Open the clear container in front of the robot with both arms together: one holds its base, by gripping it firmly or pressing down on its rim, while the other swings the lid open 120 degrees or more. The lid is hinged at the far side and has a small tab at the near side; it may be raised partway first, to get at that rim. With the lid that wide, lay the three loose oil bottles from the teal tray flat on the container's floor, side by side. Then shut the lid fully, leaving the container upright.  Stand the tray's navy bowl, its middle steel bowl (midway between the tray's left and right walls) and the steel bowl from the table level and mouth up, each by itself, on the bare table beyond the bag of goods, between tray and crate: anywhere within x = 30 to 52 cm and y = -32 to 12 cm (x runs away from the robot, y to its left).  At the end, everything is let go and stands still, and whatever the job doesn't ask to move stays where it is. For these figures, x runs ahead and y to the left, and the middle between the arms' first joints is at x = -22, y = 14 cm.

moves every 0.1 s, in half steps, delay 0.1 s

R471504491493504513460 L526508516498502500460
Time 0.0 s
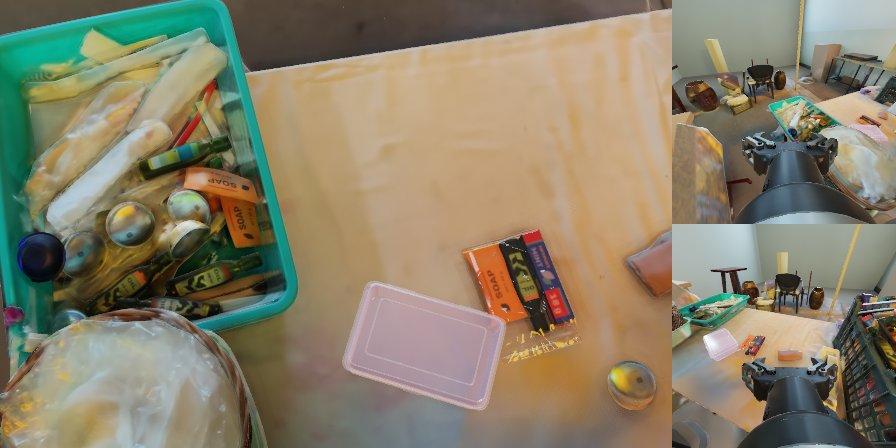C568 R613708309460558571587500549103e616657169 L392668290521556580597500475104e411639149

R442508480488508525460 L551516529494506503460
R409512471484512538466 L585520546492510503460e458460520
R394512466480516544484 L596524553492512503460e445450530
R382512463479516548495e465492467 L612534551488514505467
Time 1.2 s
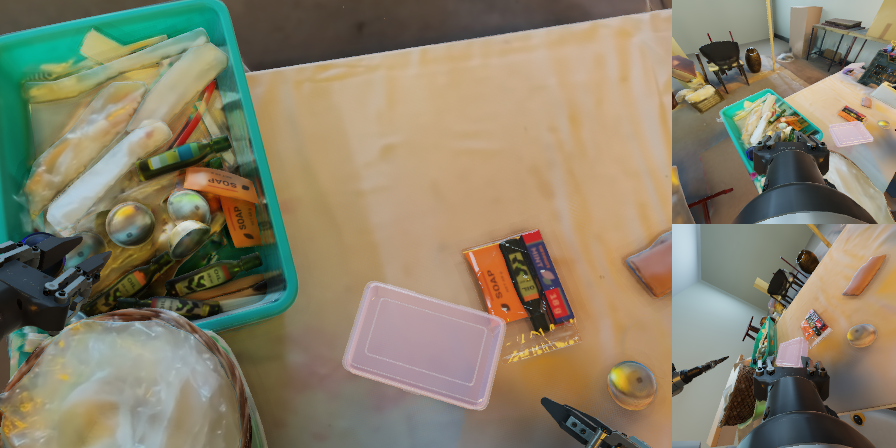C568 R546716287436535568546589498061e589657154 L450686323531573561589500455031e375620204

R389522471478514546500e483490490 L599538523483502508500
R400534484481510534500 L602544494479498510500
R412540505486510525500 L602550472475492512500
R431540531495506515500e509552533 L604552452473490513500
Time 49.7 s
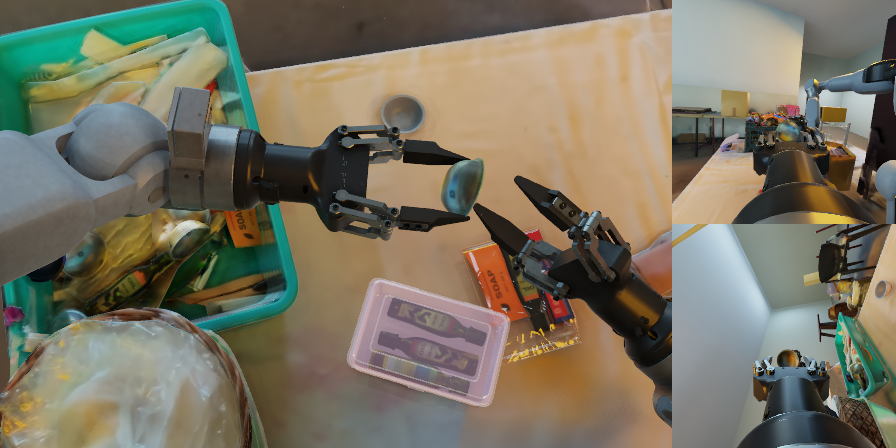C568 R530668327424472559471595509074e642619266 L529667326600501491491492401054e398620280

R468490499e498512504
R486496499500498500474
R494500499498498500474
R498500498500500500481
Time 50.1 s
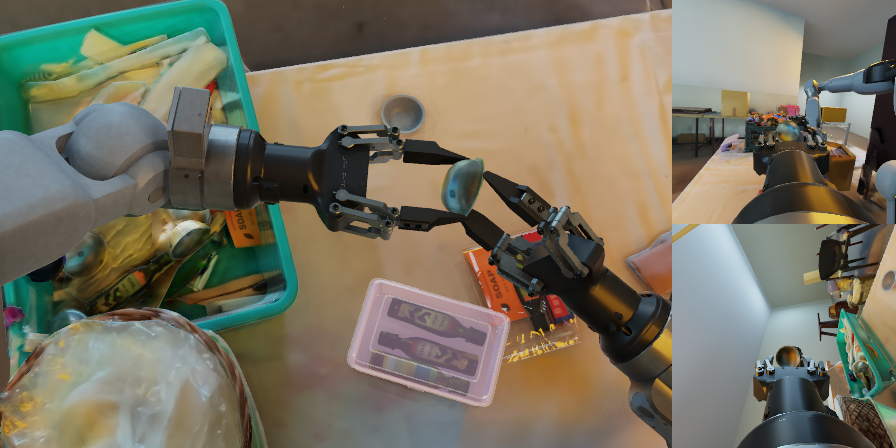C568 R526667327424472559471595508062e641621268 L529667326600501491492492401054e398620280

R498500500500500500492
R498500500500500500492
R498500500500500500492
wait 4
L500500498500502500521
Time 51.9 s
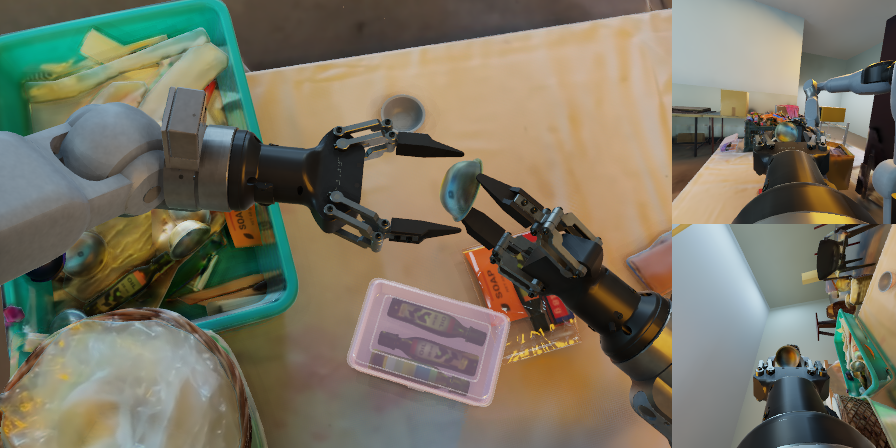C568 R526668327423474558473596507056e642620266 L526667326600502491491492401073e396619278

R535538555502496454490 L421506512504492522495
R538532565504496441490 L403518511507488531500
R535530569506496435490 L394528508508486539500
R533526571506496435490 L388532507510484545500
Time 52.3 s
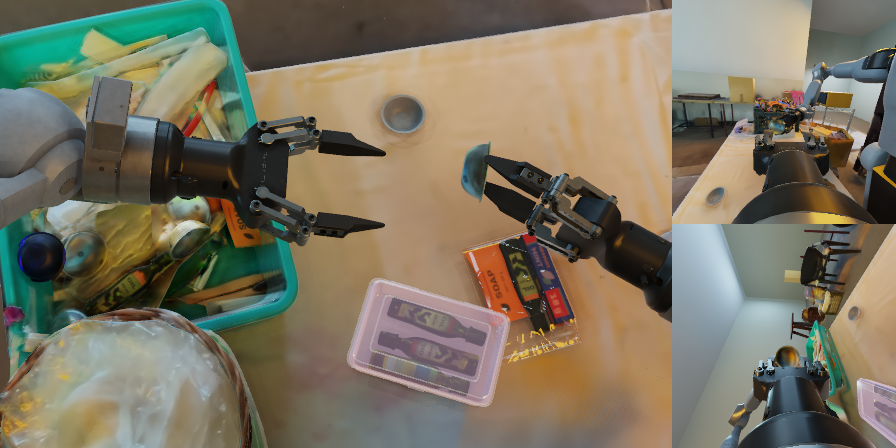C568 R533680339417510555516599506056e647613256 L505672328597525499501495400069e387610265

R531526569504494435490e504486480 L388536507511484549500e457470412
R539532569504494435490e497484506 L388536505511484549500e464480417
R547540568504494437490 L390534507511484547500
R559558565504494437490 L390536507511484547500
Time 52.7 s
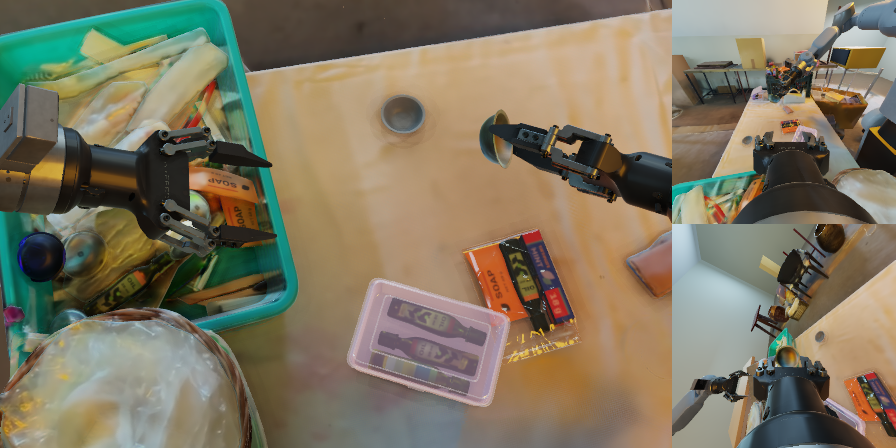C568 R541691351429548551560580509056e646608255 L480682329580559513513505401069e379604248

R570570563504494439490 L388536507511484547500
R582580560502496440490 L388536507509484547500
R586584560500496440490 L390536507509484549500
R584584560500494442490 L390536507511486547500
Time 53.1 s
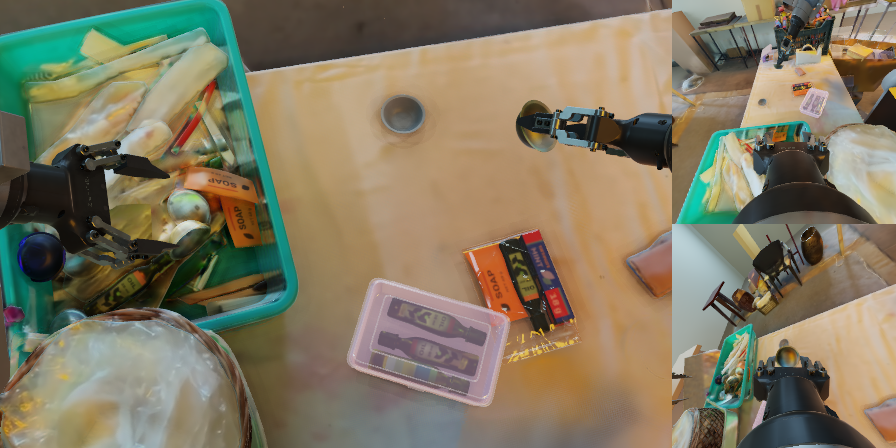C568 R557707363455574549588545513056e639601268 L455691331551582526521518404069e376603237

R588588558500494440490 L392538504510486545500e493510469
R583592550501496444490 L398544502508488537500
R573590547501496450490 L410548501507490529500
R551586531499498468490 L413556498504492520500
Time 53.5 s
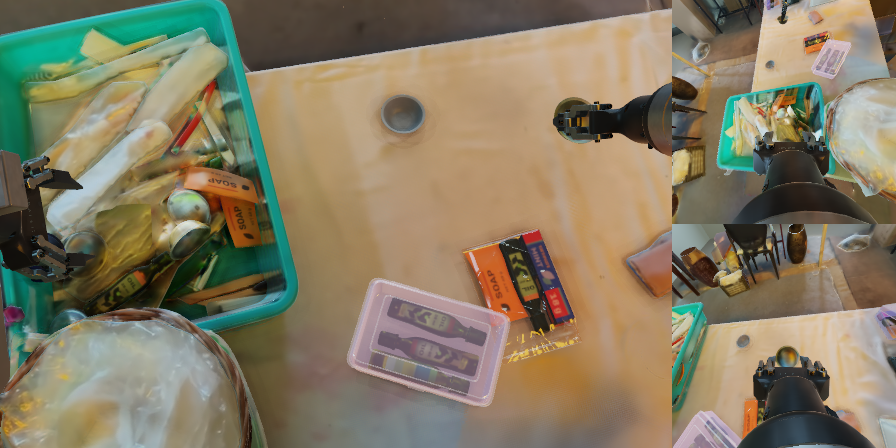C568 R572723373482585549598511517056e629599283 L435699332525591534522529407069e374605231

R530580521500500482490e466542543 L423562495501496512500
R519568510499500490490e482542526 L425566495501496506500
R506554503 L431564497
R503534506 L441554498
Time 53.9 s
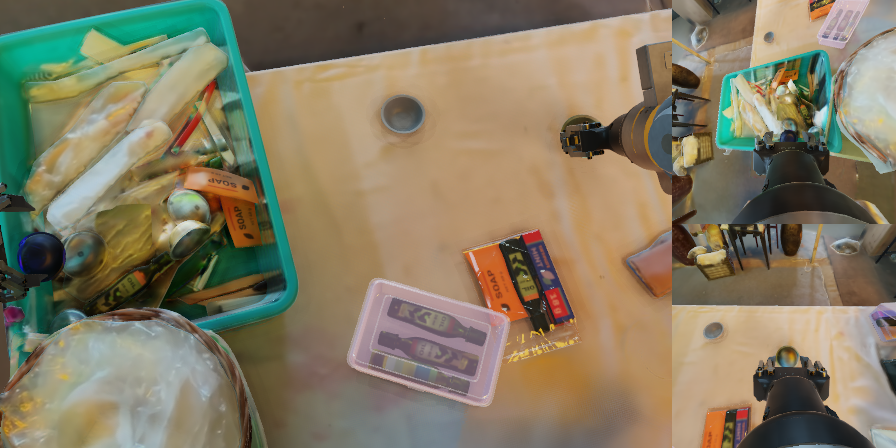C568 R577740376493587548598499517056e622605292 L419714331518592536522532408069e374608228

R500524504 L450544499
R500510504502500500517 L470522501
R502508498500500500517 L486508499
R502506496498500500514 L496498502
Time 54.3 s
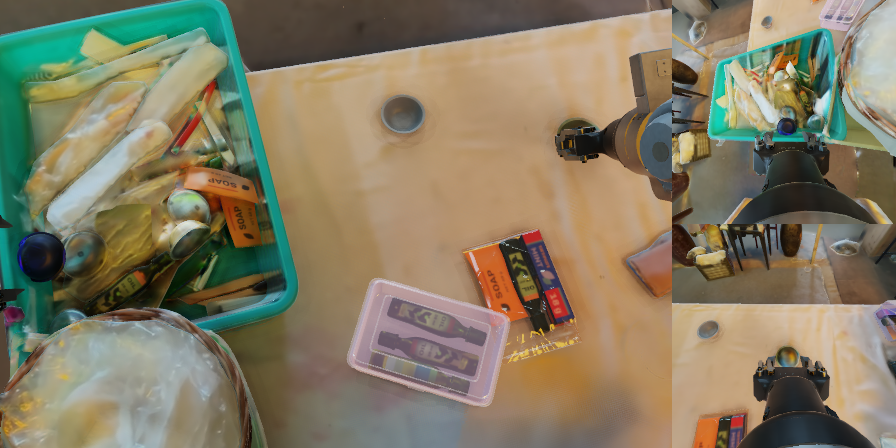C568 R577743376493587549599499517068e620608293 L412719330517592536522532408069e373609228

R500500502500500500505 L498498502
L498498504
L498498504
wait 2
R500482498
R500464496
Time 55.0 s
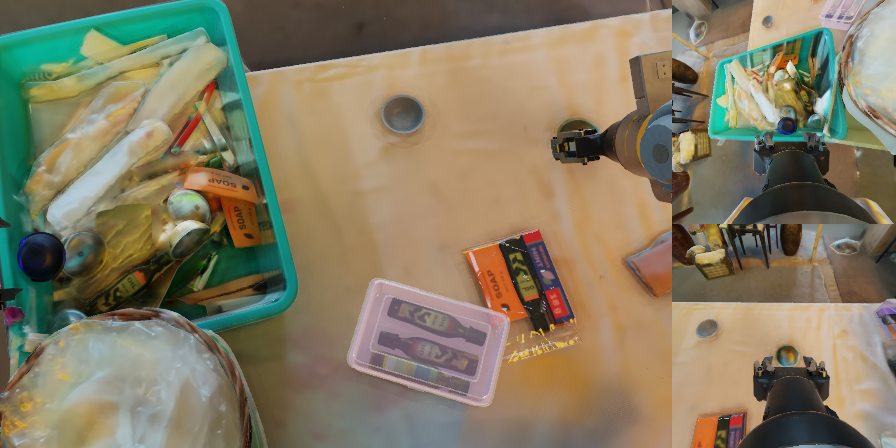C568 R577742376493587548598499517072e621607292 L412719330517592536522532408069e373609228

R501440492
R501432486
R498434484
R498440480
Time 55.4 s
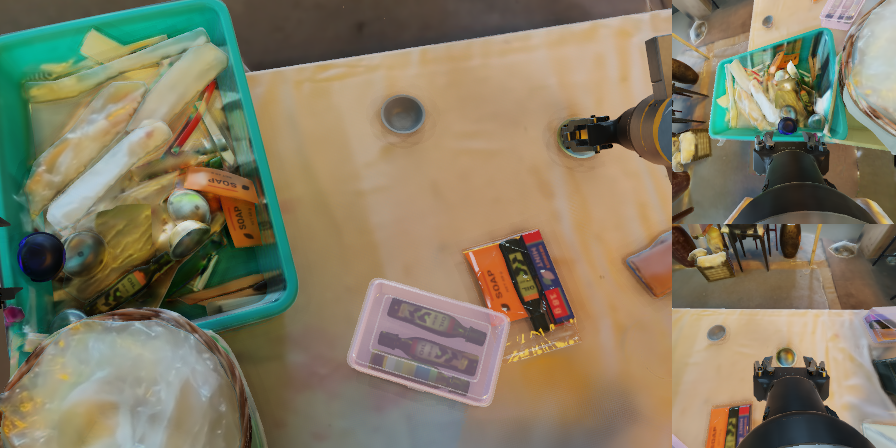C568 R578730374493587549599498517072e625601288 L412719330517592536522532408069e373609228

R499466486
R497488494
R500500496
hold
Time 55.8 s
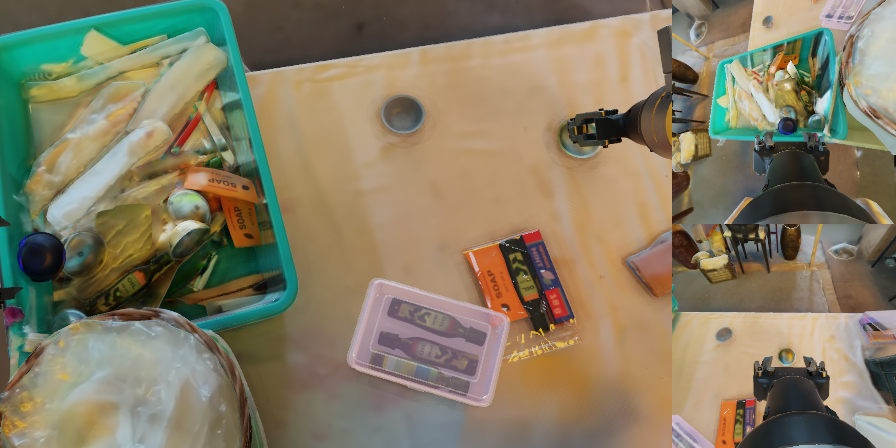C568 R578725373493587549599499517072e627599285 L412719331517592536522532408069e373609229

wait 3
L505520506
L509540513
L509550509
L505550510
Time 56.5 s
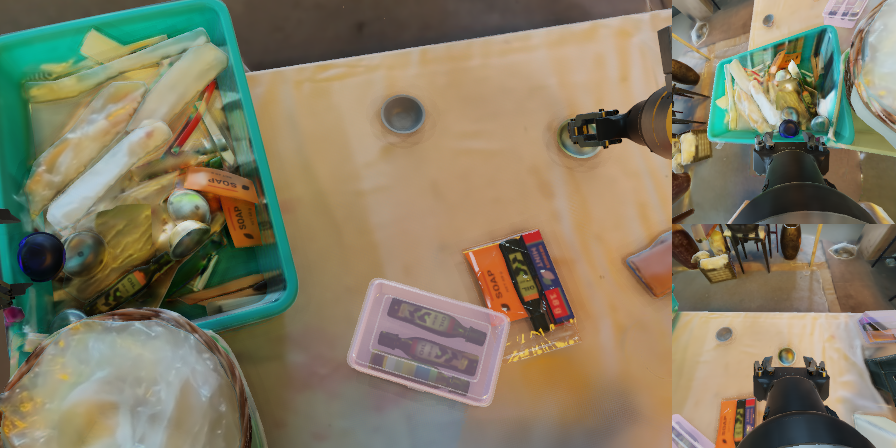C568 R578725373493587549599499517072e627598285 L414725333517591537522533408069e374608234

L503538508
L500528504
L500516500
L500510498
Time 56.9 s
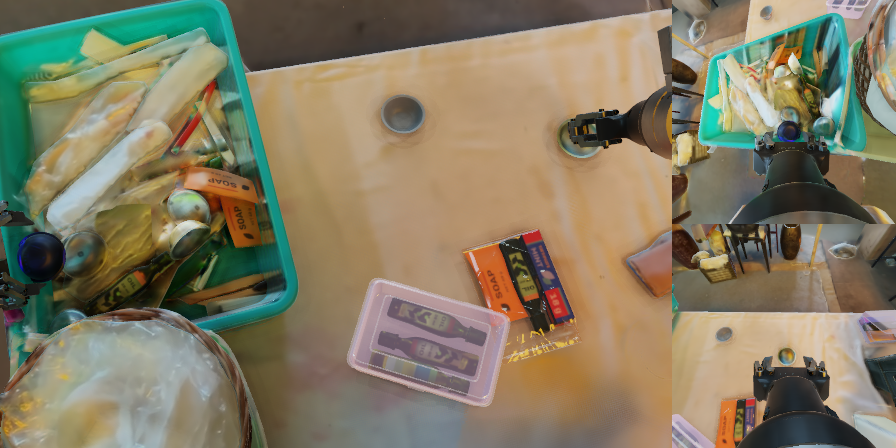C568 R578725373493587549599499517072e627598285 L415730335517592536522532408069e376608239

L500504498498500500460
L500502498498500500460
L498502498500500500460
L498502496500500500460
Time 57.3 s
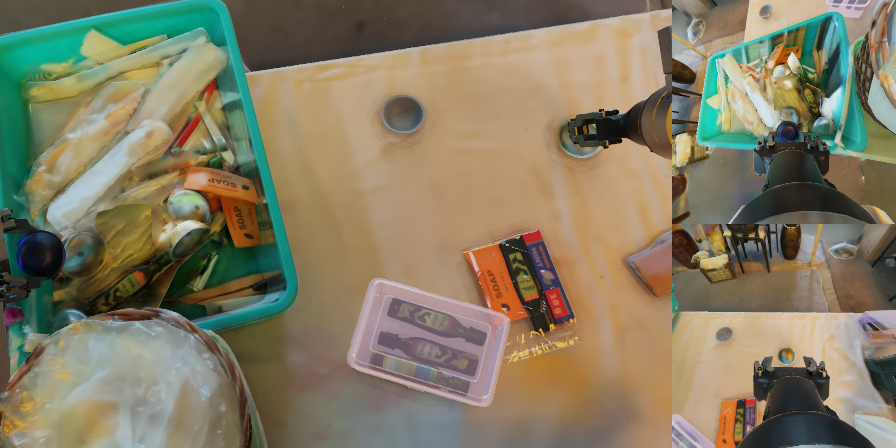C568 R578725373493587549599499517072e627598285 L415731335517592536522532408054e376608240

L498502496500500500460
L500502498500500500460
L501486494
L503470490500502498490
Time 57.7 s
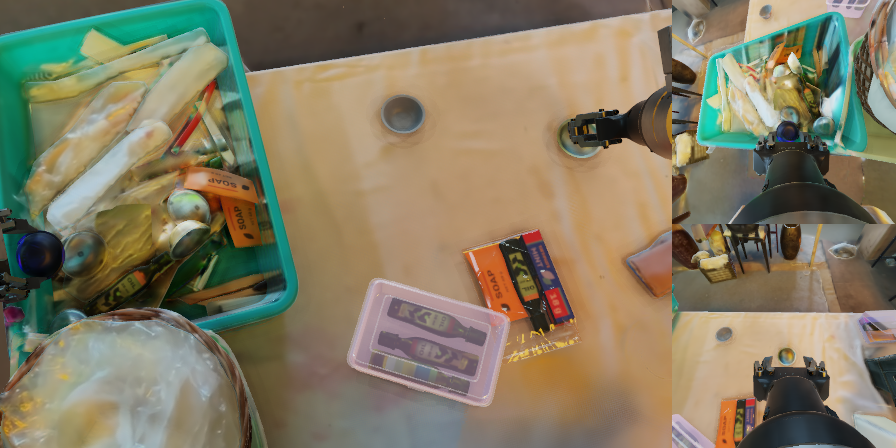C568 R578725373493587549599499517072e628598283 L414730334517592536522532408054e375608239

R486476483503498514500 L516444496497502490490
R473454468507498527500 L528426501496504482490
R462434458510498539500 L551414511495506474490
R451426449511494547500 L565416510493506469490
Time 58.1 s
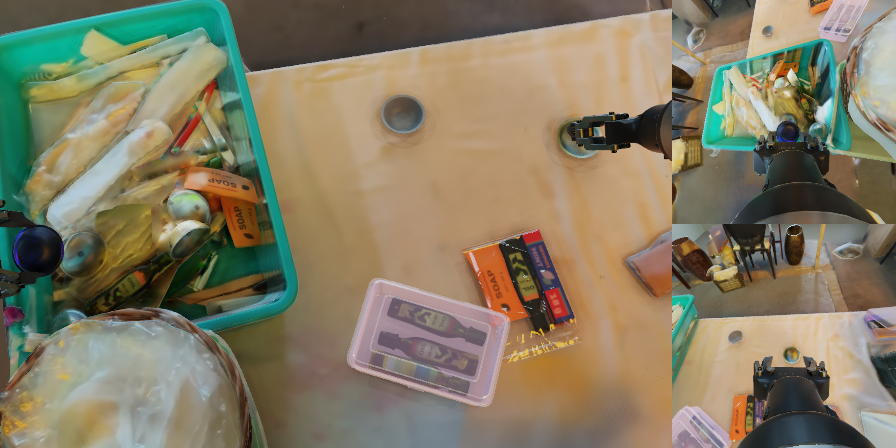C568 R573717367477582552597515519072e636600272 L421717333529590531523525406054e375607235

R450426445513494555500 L585424508493508465490
R452430442514496559500 L599434504492508463490
R456442442514496561500 L610444497490510463490
R459448446516496563500 L614450495490510463490
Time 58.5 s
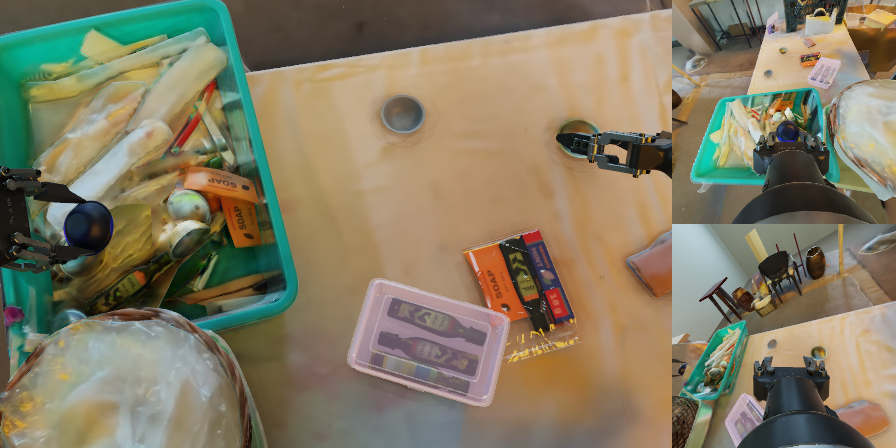C568 R562702356444559558581552526072e647608251 L442702333555580523523512403054e376605238

R466462443514496561500 L616450493491510465490
R468466441512496561500 L616452491489510465490
R470468445512496561500 L620450490488510463490e512514545
R470472443512494559500 L618452491488508463490e512520545
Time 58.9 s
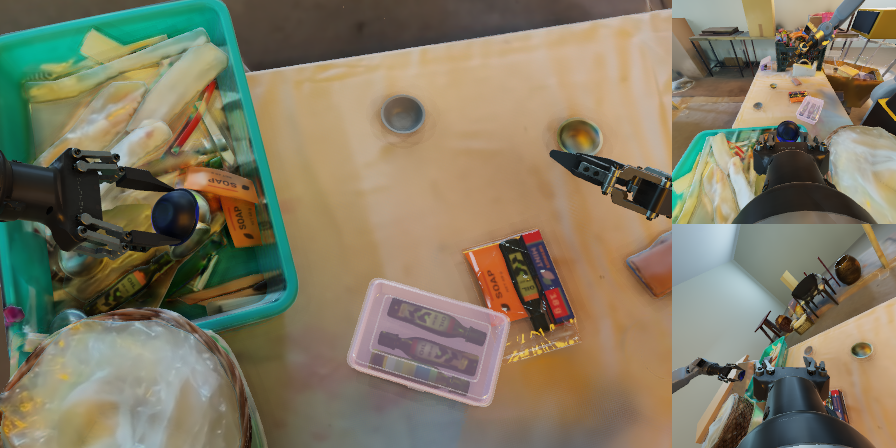C568 R553690345422519560548580536072e649614247 L467691331576564513518499402054e378606247

R468474441512494557500 L618452491490508463490
R468478441512494557500 L618452491490510463490
R464474443512494557500 L618452491488510463490
R463472445511494555500 L618452491488510463490
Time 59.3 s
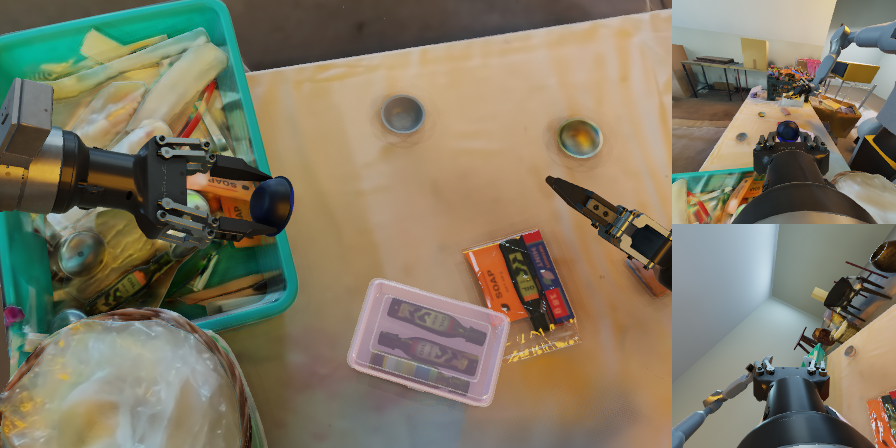C568 R546680333421476557507588546072e644620262 L491681329591541503510487401054e383610258

R462468456510494545500 L618452491491510465490
R460466466507496535500 L616454491491508465490
R466462481506498522500 L609458489493506471490
R471466489503498512500 L602468490494506478490
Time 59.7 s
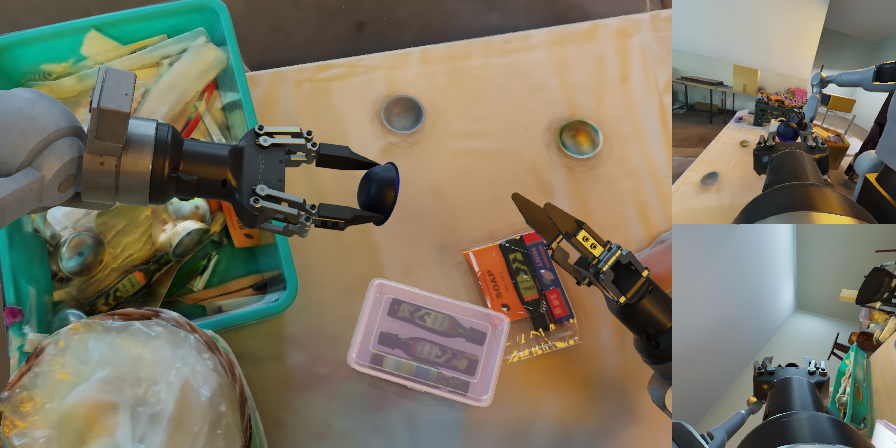C568 R540673327428454553484584551072e638630271 L513672328598519497501480402054e389615269

R483478496 L583472490497504486490
R492492497 L565482492497502494490e523516526
L534488495e509512511
L514494495
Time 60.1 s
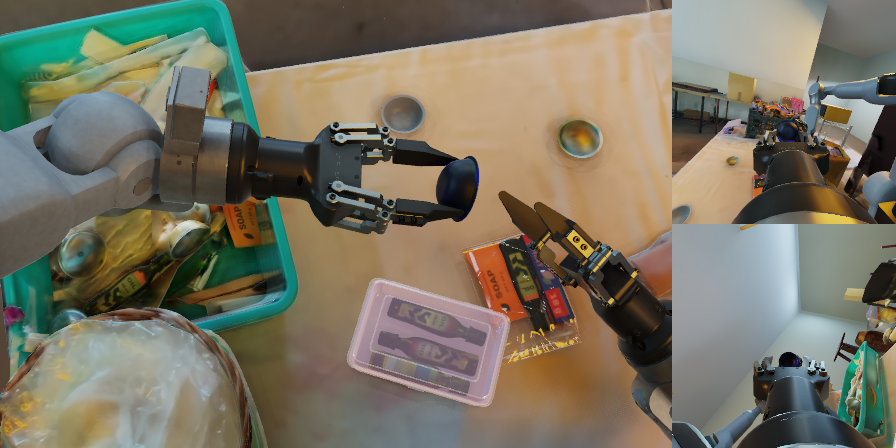C568 R537670326430451552480583552072e638631272 L528667326599511494496477403054e394618276

hold
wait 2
R484494502
R468490503
R456486504
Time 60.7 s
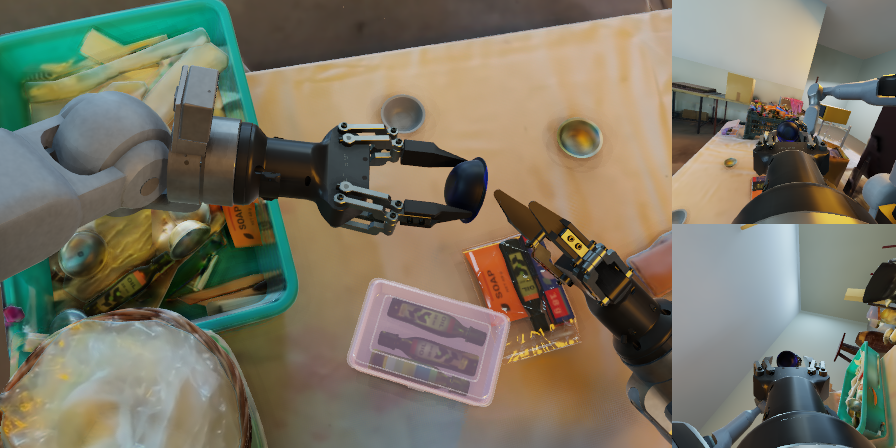C568 R534669326430451552480583552072e637632273 L529667326599511494496477403054e395619276

R452484505
R460486504
R470488503e496508502
R486496503500500500476e502506496
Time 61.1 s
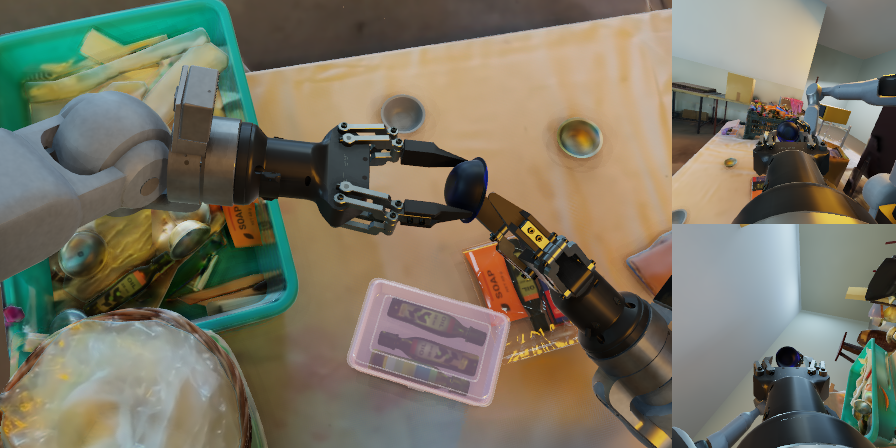C568 R526666327430451552480583552072e635633276 L529667326599511494496477403054e395619276

R498500498498500500476
R502504498498500498482
R502502498500500500491
R500502500500500500491
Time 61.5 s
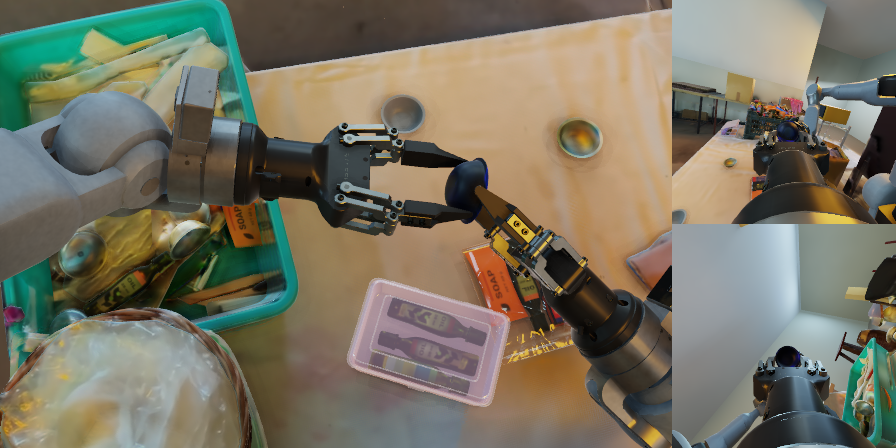C568 R525666327430451552480583552057e635634275 L529667326599511494496477403054e395619276

R500502500500500500491
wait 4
L500500500502500500521
L500500500502500500521
L500500500500500500518
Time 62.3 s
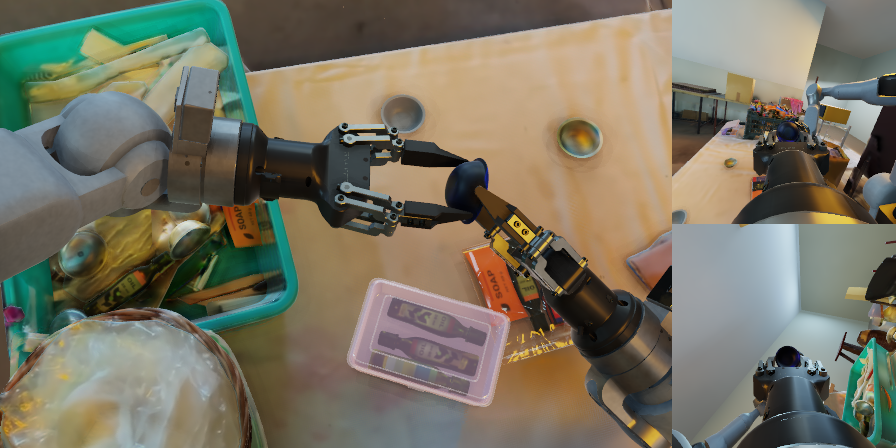C568 R525666327430451552480583552057e635634275 L529667326599511494496477403061e395619276

L500500500500500500506
hold
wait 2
R509508509499500494490 L480494502
R518518518497502490490 L458490504
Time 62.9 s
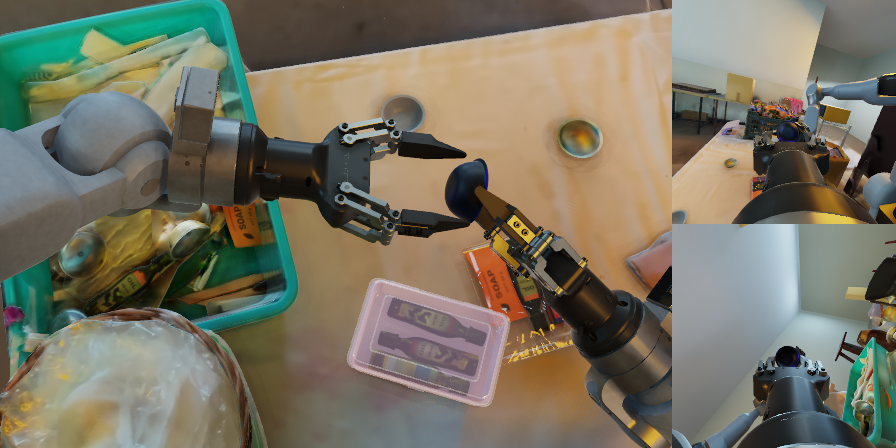C568 R525667327429452552481584551057e636632274 L528666326599511493496477403073e393619275

R524528536495504474490 L429488509
R517536547492504459490 L412490509
R516530557489504449490 L398494510
R507528556486504443490 L392496508
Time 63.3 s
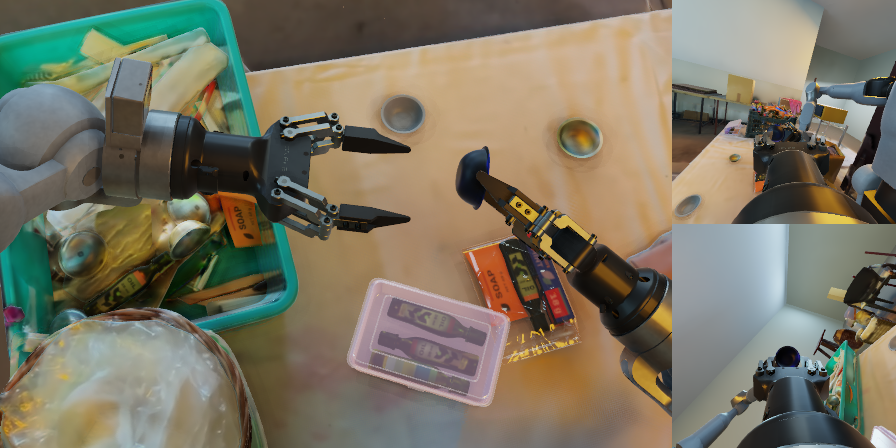C568 R529677336420478556507589545057e640623269 L511664326599510493495477403073e388617268

R506524558488506439490 L404500507
R503520554488504439490 L420502508
R505524554488504441490 L458502504
R509532555488504441490e489446511 L484502506
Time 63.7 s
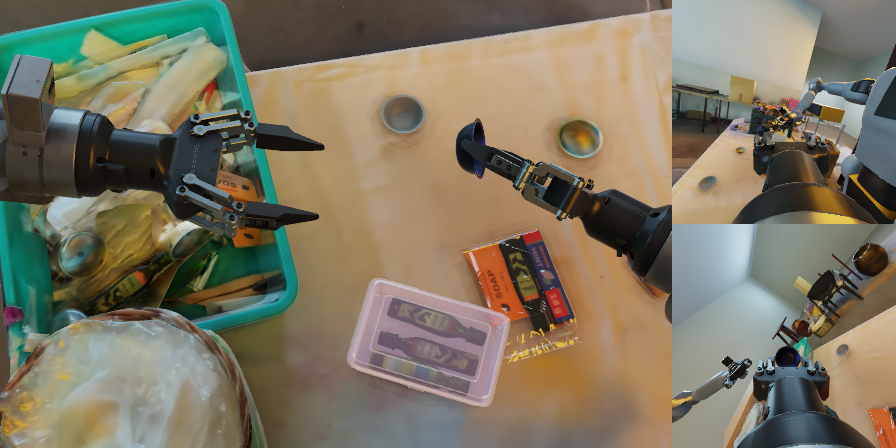C568 R532686349423523560550580534057e643609264 L495664328599510494497477403073e384617261

R515552553488504439490
R521564552488502439490
R531582551486502439490
R540588556488504437490
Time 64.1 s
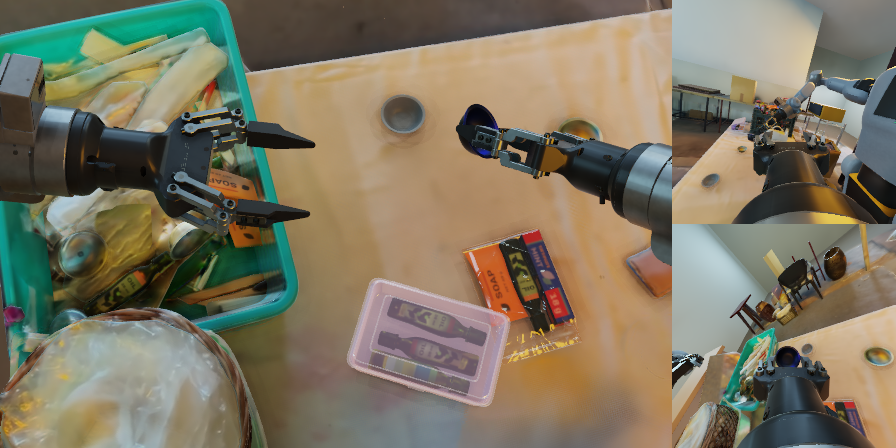C568 R537702359444561557582552525057e634598275 L495664327599511494496478403073e384617261

R540592556488504437490
R538592557486504437490
R535592551487504445490
R531588545491504453490e403528578
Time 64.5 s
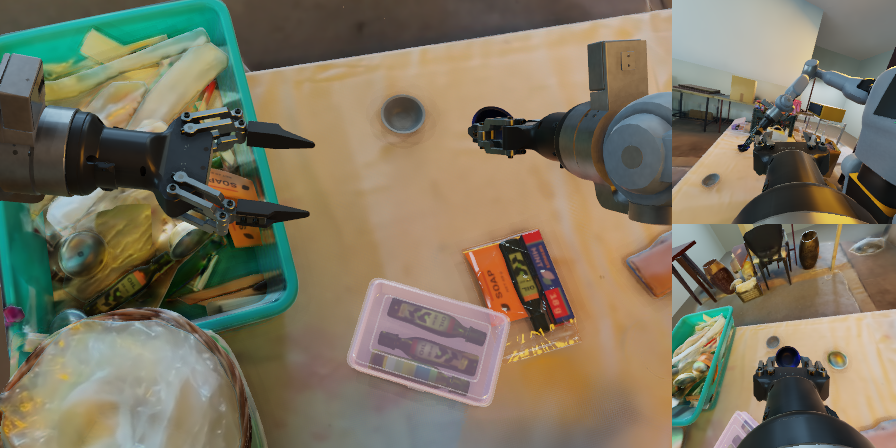C568 R545720368475582551597518519057e617593292 L495664327599511494496478403073e384617261

R523586528495504470490e437546554
R510578515497502486490
R511562507497502494490
R505550506
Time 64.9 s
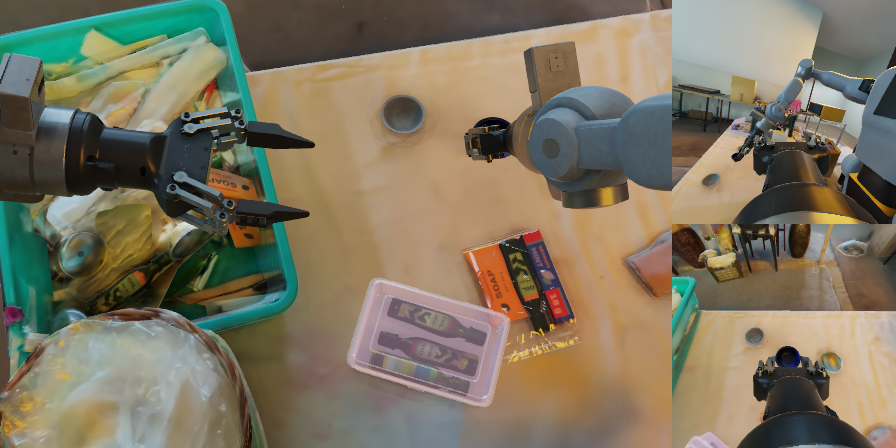C568 R548737373492587548598499517057e603601304 L495664327599511494496478403073e384617261

R502534502
R502526500
R502512502500500500516
R502504500500500500516
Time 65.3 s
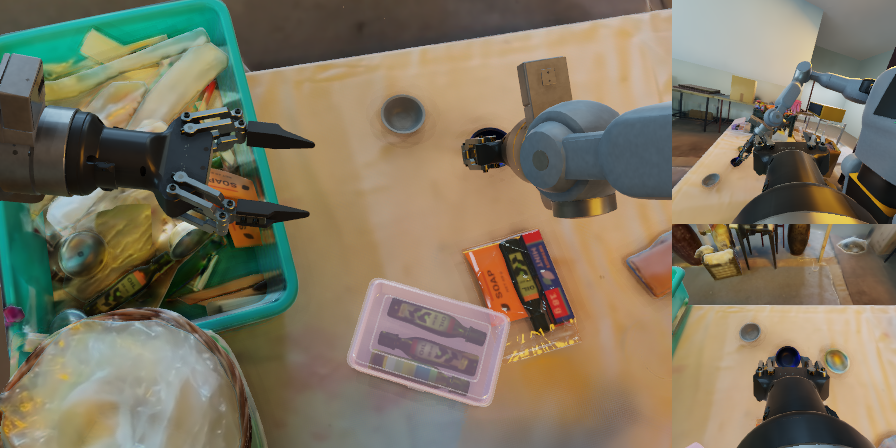C568 R549743374492587548599499517058e601605305 L495664327599511494496478403073e384617261

R500500500500500500513
R500500500500500500505
hold
hold
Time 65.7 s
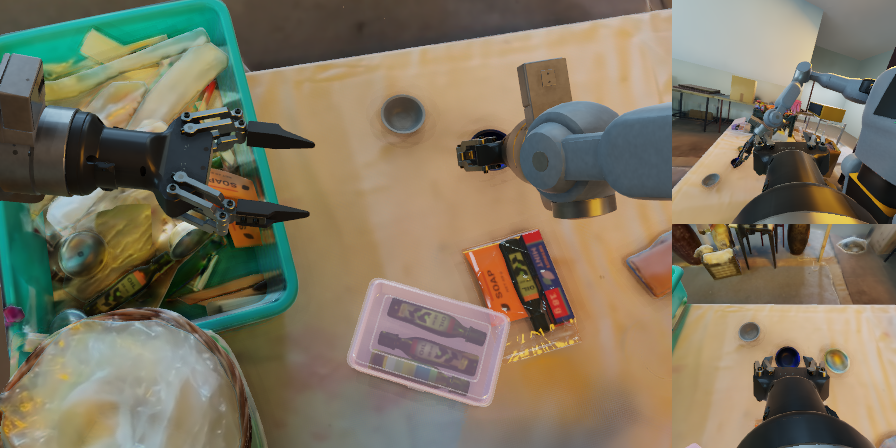C568 R549743374492587548599499517072e601604305 L495664327599511494496478403073e384617261

hold
R502484500
R504468498
R519454492
R531450485
R550448479
